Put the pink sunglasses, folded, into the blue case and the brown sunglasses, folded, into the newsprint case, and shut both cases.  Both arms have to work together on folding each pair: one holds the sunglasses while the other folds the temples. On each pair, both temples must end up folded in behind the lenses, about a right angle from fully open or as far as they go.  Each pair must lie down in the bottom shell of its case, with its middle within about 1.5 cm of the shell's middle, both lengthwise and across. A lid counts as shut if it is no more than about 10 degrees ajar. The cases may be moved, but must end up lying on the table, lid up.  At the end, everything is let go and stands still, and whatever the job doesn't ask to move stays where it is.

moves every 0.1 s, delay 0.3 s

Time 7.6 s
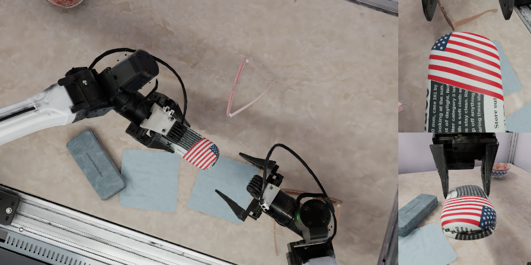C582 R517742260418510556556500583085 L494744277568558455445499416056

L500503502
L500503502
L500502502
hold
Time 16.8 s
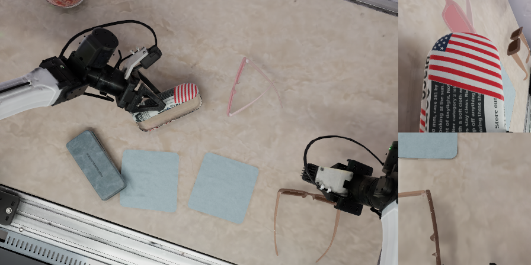C582 R569757255453587516530498595031 L482763302584547473525422442056

R502500487492497499500 L501515504498498501490
R503500491494498499500 L500515503497498502490
R503500493495498499500 L500515503497498502490
R503500495495499499500 L499515503497498502490
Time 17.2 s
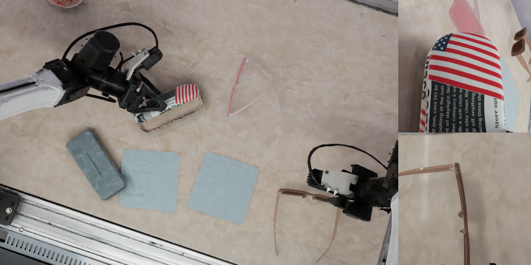C582 R572758249455589500527513595031 L483766302585546473525422443056

R502501496496499500500 L499516502497498503490
R501501497 L499514502497499503490
R500501498 L498510502498499502490
L499503502
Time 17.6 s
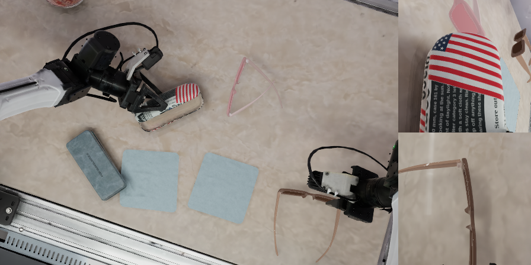C582 R573758248455589496526517595031 L483767302585546473524422443056

L500500502
hold
hold
L500500501500500500519
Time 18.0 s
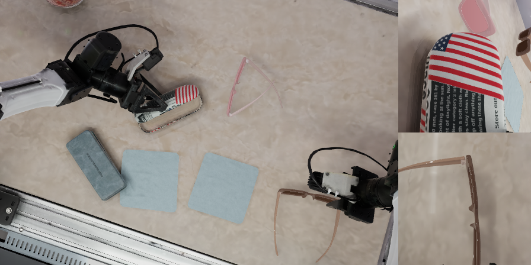C582 R573758247455589494525519595031 L483770303584547473526421445056

L500500501500499500519
L500500501500499500516
hold
hold
hold
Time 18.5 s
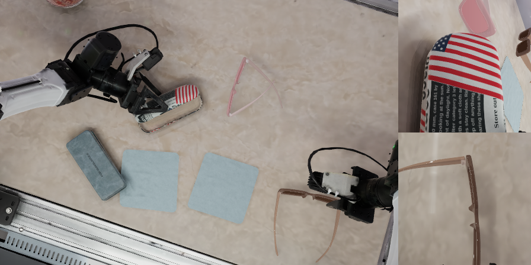C582 R573758247455589494525519595031 L483770303584546473526421445074

R499509502 L493496502
R498518503 L486490504
R496534504 L473479505502501502500
R493548504 L462466503504503503500
R492545504 L460455488513512505507
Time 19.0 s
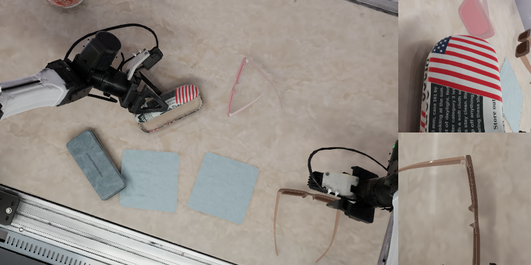C582 R573758247456589495525518595031 L483769303585546474526420445074

R493535506 L462451474522519507507
R495519508503500499500 L466461458529528511509
R496509507503501499500 L468470453534533514500
R496506504 L468480451537537515506
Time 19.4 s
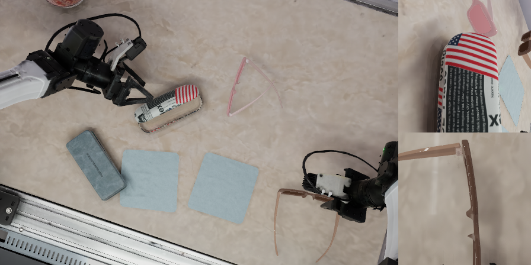C582 R572770246455589492525521595031 L473763307583551476529424442078

R495505501 L466486451537540517500
R494504499 L464493454536542517506
R494504498 L463495458535543517500
R494503498 L463499460534545516505
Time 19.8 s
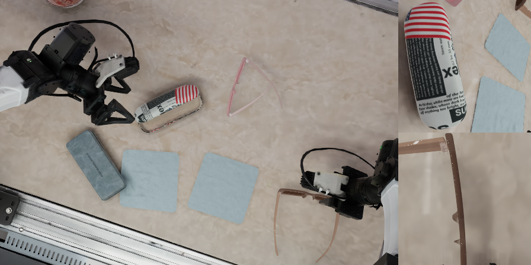C582 R573772248456590496525517595031 L465754295570565472515448416086

R496502500 L462502461532547515500
R498500501 L464504463530549515500
L464507465528550514500
L464511467526550515500
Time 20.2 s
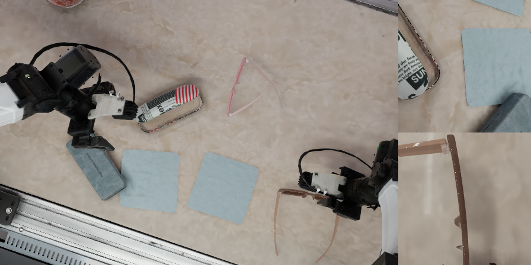C582 R572773248456590495525518595031 L457754283549583471484476404092

L464515469525550514500
L465515474520542513500
L467515479516535512500
L474508490511523509500
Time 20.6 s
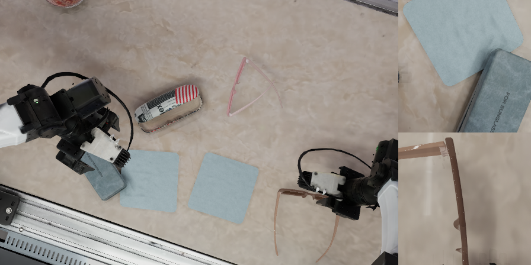C582 R571773248456590495526518595031 L451757272527593476443496418093

L481502496507514507500
L484498498504508505500
L486497497503505504500
L486496496502504504500
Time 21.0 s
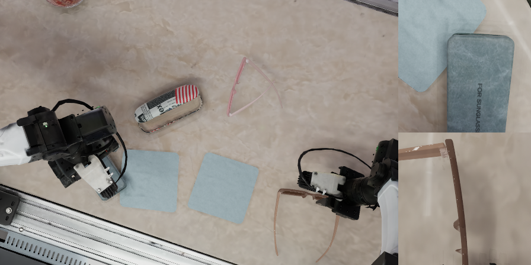C582 R571773248456589495526518595031 L446762267514598484421501439093

L486496496502504504500
L488497495501503504500
L490498496500502503500
L494501497
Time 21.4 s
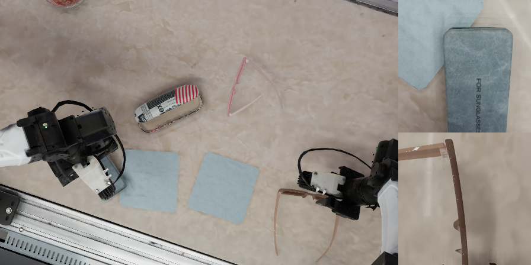C582 R571773248456589495526518595031 L444762267513598486419502442093

L497501499
hold
hold
L502500501
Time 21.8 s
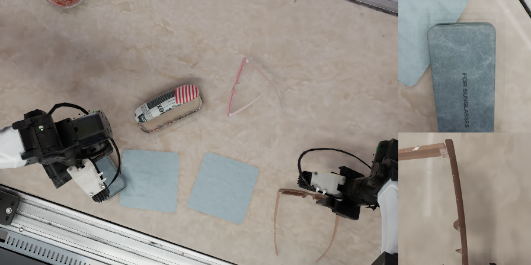C582 R571773248456589495526518595031 L442762266509599486417500444093

L502500501
L502500501
L502500501
L502500501
L502500500
L502500500
L502500500
hold
R500500500500499500469
R500500500500499500469
R500500500500499500483
hold
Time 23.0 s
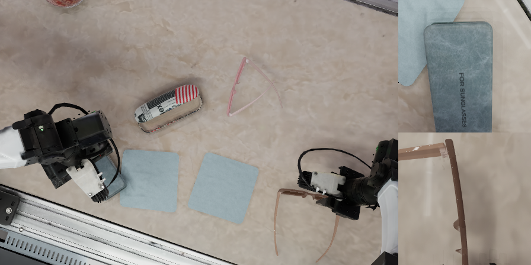C582 R571773248455589495526518595024 L441762266509599486417499444093

hold
R501500502
R501492502 L501509500
R501483502 L502518501
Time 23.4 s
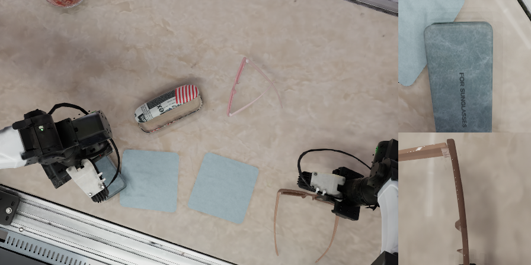C582 R571773247455589494526519595003 L441762266509599486417499444093

R496468505502503499497 L502533500
R491455506503506500497 L504544501
R474454516507516501497 L505542500
R459457527511525503497 L507533501
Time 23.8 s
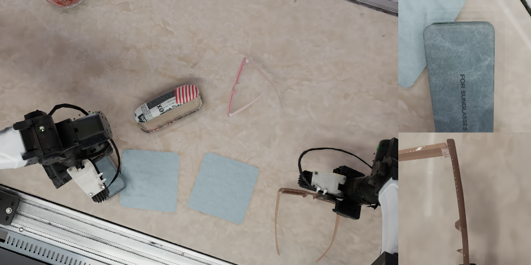C582 R571772248455589495525518595003 L441764266509599486417500444093

R444466537513533509497 L508517502
R438474544515538514497 L507508501
R437478550514540522497 L504506500
R438476556515539527497 L501506499
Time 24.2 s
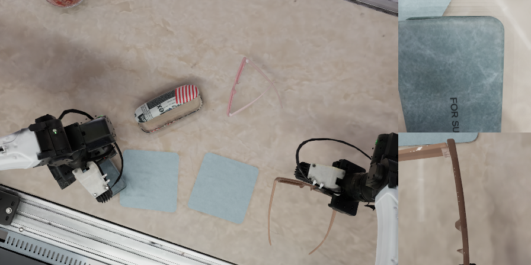C582 R565760254457590506534510594003 L441775266508599485417498444093

R439472561515535533497 L499506498
R439468563515531537497 L498506498
R439464563512525541497 L498506498
R438460562511520543497 L499504498
